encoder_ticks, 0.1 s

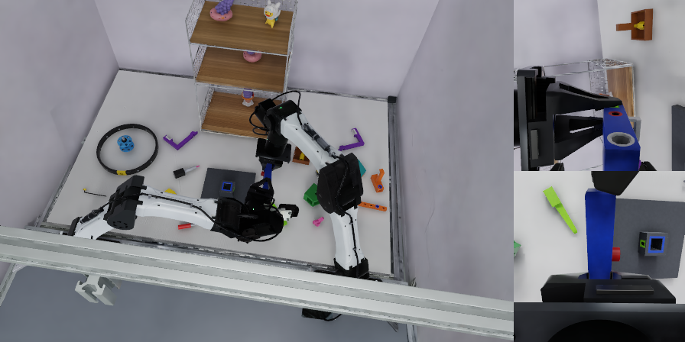R joints 40 117 111 -81 -10 37, 290 -119 155, -7 16 -98, -5 98 17, 22. L joints -86 133 117 -39 -66 40, 195 -125 196, 93 -18 -31, -29 12 -95, 44. Camera -390 -180 1202, 53 7 -84, 15 -99 1
2501,3377,3316,1126,1938,2473,22,1067,3557,3384,1604,1297,2500,44

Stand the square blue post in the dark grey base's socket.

2501,3377,3316,1125,1938,2471,0,1088,3560,3358,1643,1328,2528,44
